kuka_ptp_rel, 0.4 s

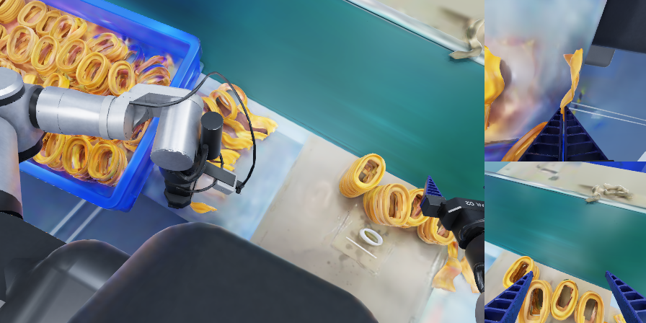R joints 2 -49 -12 -128 -52 61 -86, 432 -311 213, 76 23 -60, 30 -95 1, 103. L joints -45 55 -58 -119 72 90 96, 196 169 62, -27 -6 -96, -93 -24 27, 5. Camera 143 -3 870, 22 11 -97, 44 -90 0

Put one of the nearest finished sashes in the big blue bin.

L: PTP_REL {A1 -6.27, A2 6.49, A3 8.91, A4 -8.95, A5 13.98, A6 7.14, A7 -5.33}
L: GRIP(0.0)
